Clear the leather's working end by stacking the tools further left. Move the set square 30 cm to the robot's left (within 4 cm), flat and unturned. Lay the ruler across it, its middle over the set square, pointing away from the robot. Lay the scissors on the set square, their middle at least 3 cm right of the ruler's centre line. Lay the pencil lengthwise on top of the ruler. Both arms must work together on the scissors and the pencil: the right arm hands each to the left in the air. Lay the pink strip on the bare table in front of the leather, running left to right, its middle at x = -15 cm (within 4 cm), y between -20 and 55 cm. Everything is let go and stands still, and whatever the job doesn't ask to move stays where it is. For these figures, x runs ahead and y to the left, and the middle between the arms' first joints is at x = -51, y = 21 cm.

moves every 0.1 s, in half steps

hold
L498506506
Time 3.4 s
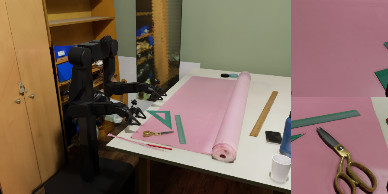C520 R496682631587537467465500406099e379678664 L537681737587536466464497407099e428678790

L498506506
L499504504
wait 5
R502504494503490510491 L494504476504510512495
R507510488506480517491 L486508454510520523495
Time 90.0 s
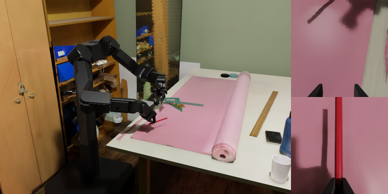C520 R514686639547579539562502422007e419632603 L523677694488576436402500518033e498641794

R521484545499466497500
R519486544497466497500
R523486546497466497500
R520486547499466497500
R523486546499468497500
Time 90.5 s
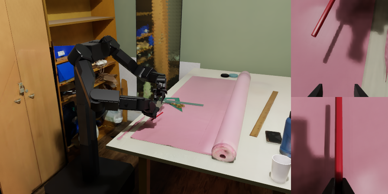C520 R515686655531579553585502448007e431630607 L523677694488576436402500518033e498641794

R522486543497468497500
R521488519497482497500
R520486514499486497500
R514490514498484499500
R519488518497484497500
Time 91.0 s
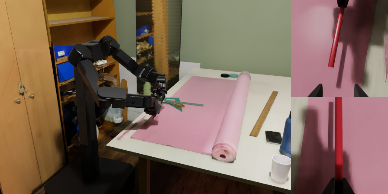C520 R516686665519579559594501467007e440629612 L523677694488576436402500518033e498641794

R519484516500488496500
R517484507499492497500
R516488498496492499500
R516486502499492497500
R517486505499494497500e517492511
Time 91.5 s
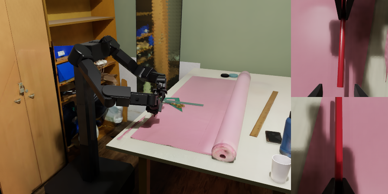C520 R516686670513579561598501478007e446628615 L523677694488576436402500518033e498641794

R514488501499494497500
R516486502500496496500
R518482498500498496500
R518480492
R520480488
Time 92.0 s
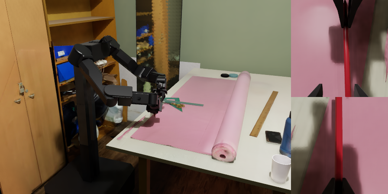C520 R516686673509579561599502483007e448628617 L523677694488576436402500518033e498641794

R517484485
R516484487
R516484487
R516484487
R513486490
R507492492
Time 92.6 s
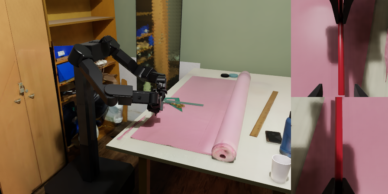C520 R518685672511579561598500482007e448627617 L523677694488576436402500518033e498641794

R502498494
R501500496
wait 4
L497512490
L495522481498498499500
L493528480
L488528480
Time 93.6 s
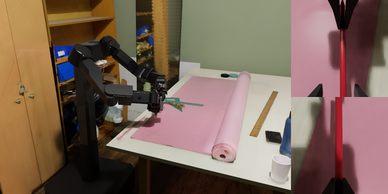C520 R518685672511579561598500482007e448627617 L523678692490575435402502518033e498642793

L491532490
L491534494
L492530493
L492530493
L491532494
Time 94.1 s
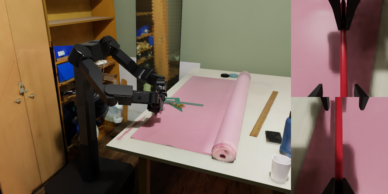C520 R518685672511579561598500482007e448627617 L523681690490575435402502518033e498643791

L492530499
L491524501
L492518499
L494516498
L493516497
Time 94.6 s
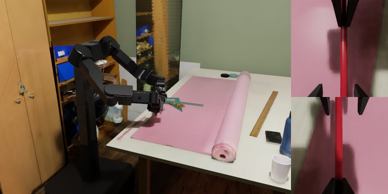C520 R518685672511579560598500482007e448627617 L523684690490575435402501517033e498644790

L492512499
L496506500
hold
hold
hold
L500500500501498498468
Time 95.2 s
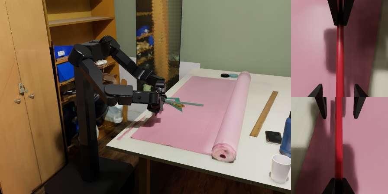C520 R518685672511579560598500482007e448627617 L522685690489576435402501517026e497644790

L502500501501498498468
L498498499500500500482
L500498500500500500494
L500498500500500500494
L502498501500500500494
R497500501500498500524
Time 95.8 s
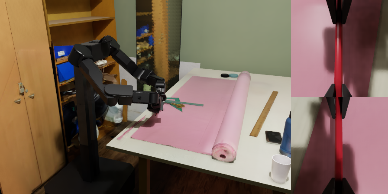C520 R518685671511579560598500482011e448627617 L522685690489576436402501518007e497645790

R497500501500498500524
R500500500500500500516
hold
hold
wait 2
R498484488
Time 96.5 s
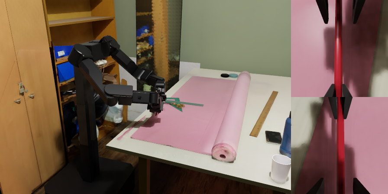C520 R518684671511579561598500483029e448626617 L522685690489576436402501518007e497645790

R496468477
R496458460
R492460443
R489470442 L509500521500488500494
R488478444e486464471 L520500542500476500494
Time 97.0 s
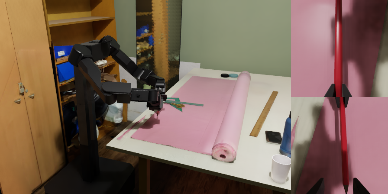C520 R517677663511579561598500482029e446622612 L523685690492576436401501514007e497645790

R489484442e487464473 L521500562500472500494
R487490430493500502500 L526506577502468501494
R487498435 L527500573498468499494
R489504440 L523496567498468499494
R496500462 L525498568500468500494
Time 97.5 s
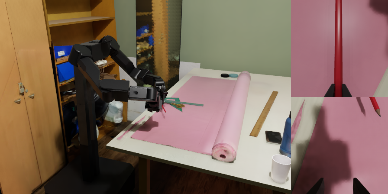C520 R514674650510579560599500484029e444616608 L530686706511576436401500483007e488648805

R500498478e498472488 L525498568500468500494
R499500491e504468491 L527500569501468498494
R492502486 L526502570501468498494
R492504493 L526504570501468498494
R494504500 L528504571501468498494
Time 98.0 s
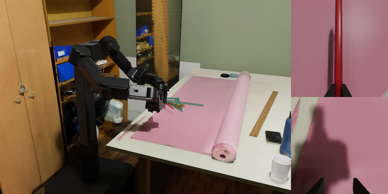C520 R515673648511579560598500482029e444612607 L538687721529576441411499455007e480650814

R496502500e501480496 L528504571501468498494
Re504476495 L528504571501468496494
R494502493 L528504571503468497494e463512522
R504494500 L528504571503468499494e465514518
R503496503 L528504567498466499494
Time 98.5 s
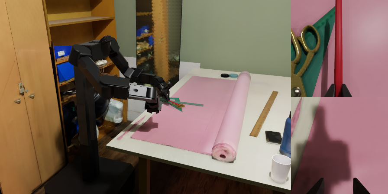C520 R513674648510579560598501482029e444609606 L546688738545576453428499431007e473652820

R503498503 L526506564501468498494
R503498503e509474499 L525508563501468498494
Re509472499 L527506562501468498494
R494502493 L516504541501480498494
R495504496 L514506536500484500494
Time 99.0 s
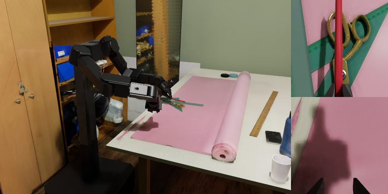C520 R514673648511579560599500483029e446606606 L551689750555576464445500416007e469653822

L514508540502482501494
L515510543502480501494
L509512532502486501494
Re506480500 L507512526502488501494
Re508478501 L506512522502488501494
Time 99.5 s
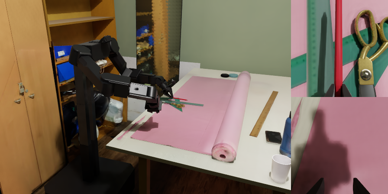C520 R514674649511578562598500482029e446606606 L554690757559576471456500410007e467654822

R500498494 L505510519500490500494
R505494498 L503510514500492500494
R504498500 L502512516500492500494
L504512517502492501494
L504510517501490503494
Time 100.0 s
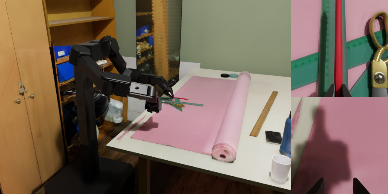C520 R514674648510579560598500482029e446604606 L556690761561575475462500407007e467654822

L502510512499494502494
Re504488501 L500506504
Re504488501 L499506504
L497508501
L497508501
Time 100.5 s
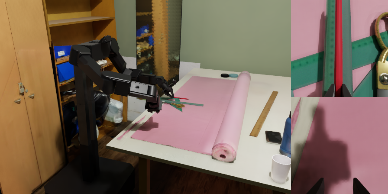C520 R514674648511579560598500482029e447602607 L557691763561575477465500406007e467654822

L497508501
L497506501
L497504501
hold
hold
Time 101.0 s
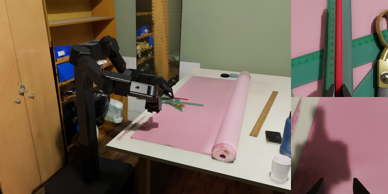C520 R514674648511579560598500482029e447602607 L556692763561576477465500406007e466655822

hold
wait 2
L500510500
L498516499
L496522499502498501494
L496518499
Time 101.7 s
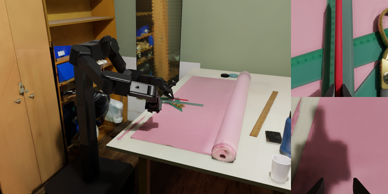C520 R514674648511579560598500482029e447602607 L557694763562575477465500406007e466656821

L497516497
L498516499
L498518499
L496516499
L495512496
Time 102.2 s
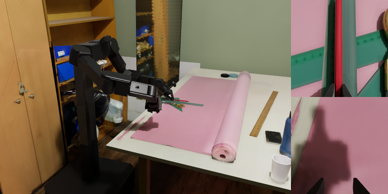C520 R514674648511579560598500482029e447602607 L557696763562575478467500406007e465656820

L495510496
L497510497
L497508497
L497508497
L495506496
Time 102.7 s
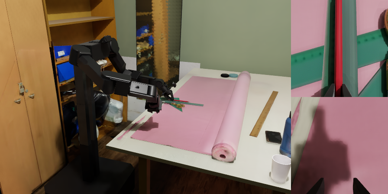C520 R514674648511579560598500482029e447602607 L557697763562575478467500406007e465656820

L495504496
L495504496
L497504497
L497502497
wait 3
L500500500500500500514
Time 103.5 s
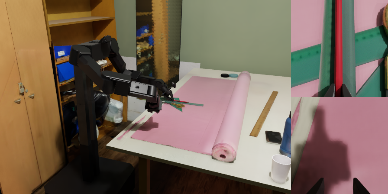C520 R514674648511579560598500482029e447602607 L556697763562575478466500406008e465656820

L500500500500500500514
L500500500500500500512
hold
hold
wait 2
L500482500
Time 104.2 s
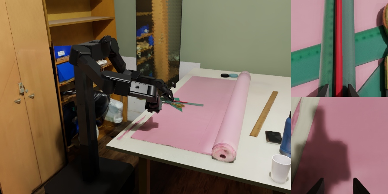C520 R514674648511579560598500482029e447602607 L556697763561576478466500406019e465656820

L500466500
L494442504
L491426507
L482420519
L473428526
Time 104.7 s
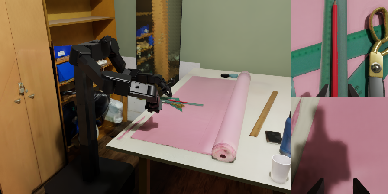C520 R514674648511579560598500482029e447602607 L552687763561577478466500406019e464655823

L461442523
L459450518
L478464513
L495478507
L504486506
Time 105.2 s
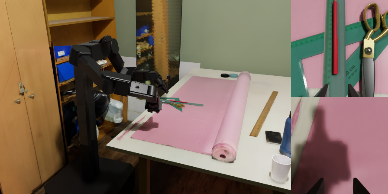C520 R514674648511579560598500482029e447602607 L545681765561576478465501406019e460653828

L505488509
L505488509
L505488509
L503490508
L503494503
hold
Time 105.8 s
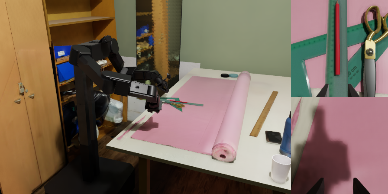C520 R514674648511579560598500482029e447602607 L545680766561576478465500406019e460652829

hold
hold
hold
hold
hold
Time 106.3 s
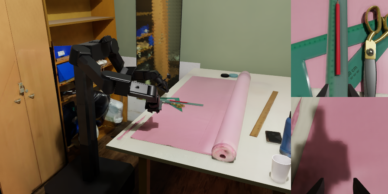C520 R514674648511579560598500482029e447602607 L545679766561576478465500406019e460652829

hold
hold
hold
hold
hold
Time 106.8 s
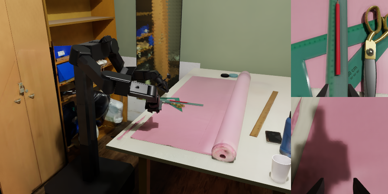C520 R514674648511579560598500482029e447602607 L545679766561576478465500406019e460652829

done
